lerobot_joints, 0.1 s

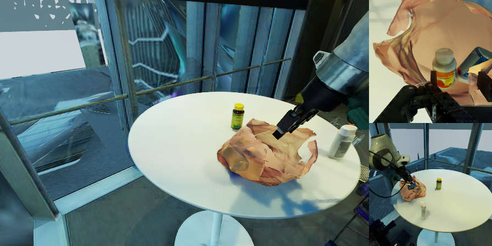R joints -11 -8 25 -154 -7 169 21, 493 119 141, 41 3 -91, -2 100 3, 57. Camera 281 567 404, 75 -45 -48, -53 -85 -2
{"j1.pos": -11.2, "j2.pos": -8.1, "j3.pos": 25.5, "j4.pos": -154.3, "j5.pos": -7.2, "j6.pos": 168.6, "j7.pos": 21.1, "grip.pos": 66}

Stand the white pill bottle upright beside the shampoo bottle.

{"j1.pos": -19.7, "j2.pos": -2.4, "j3.pos": 30.2, "j4.pos": -152.7, "j5.pos": -27.8, "j6.pos": 172.8, "j7.pos": 35.4, "grip.pos": 66}
